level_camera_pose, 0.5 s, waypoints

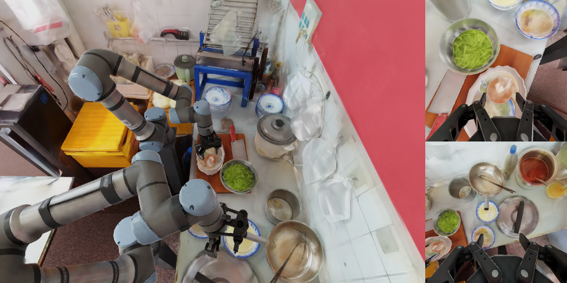R 30 741 156, 20 98 -5, -27 0 -96, 87. L -13 982 612, 10 97 -23, -91 0 -41, 74. Camera 1091, 0 81 58, 100 0 0
R508685289520598495473500404087 L497745403510597477409500459074

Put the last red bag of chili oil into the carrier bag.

L494706444518597486443499418074
